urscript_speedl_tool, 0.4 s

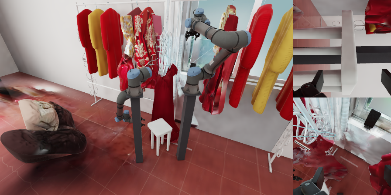R 470 296 1656, -2 88 48, 100 -1 6, 88. L -43 1348 1539, 97 -1 -26, 0 -100 0, 88. Camera 1756, -1 52 85, 100 2 0

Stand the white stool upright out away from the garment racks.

speedl(in_tool([0.000, 0.000, 0.000, 0.00, 0.00, 0.00]), a=5) # right
rq_move(0) # right
speedl(in_tool([0.018, 0.002, 0.138, 0.00, -0.31, 0.01]), a=5) # left
rq_move(38) # left
